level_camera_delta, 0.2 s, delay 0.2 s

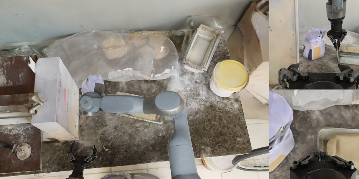R -132 1210 432, 25 92 31, 96 -18 -23, 6. L -266 1166 210, 9 24 97, 100 -2 -9, 103. Camera 1272, -1 92 39, 100 1 0

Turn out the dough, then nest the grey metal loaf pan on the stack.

R508472499502499507494
